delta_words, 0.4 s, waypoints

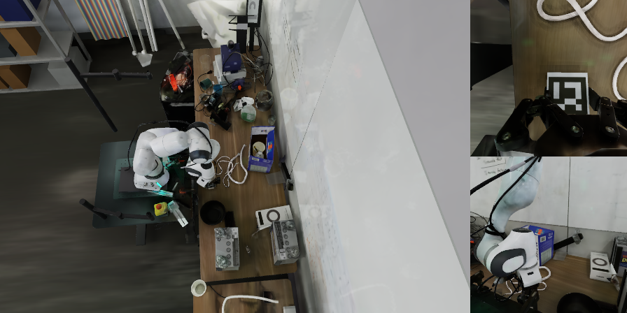R -186 2028 797, 1 100 -1, 99 -1 14, 66. Camera 2053, -1 89 45, 100 1 0

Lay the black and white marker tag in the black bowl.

R right 4 up 100 near 48 tipleft 1 close 40
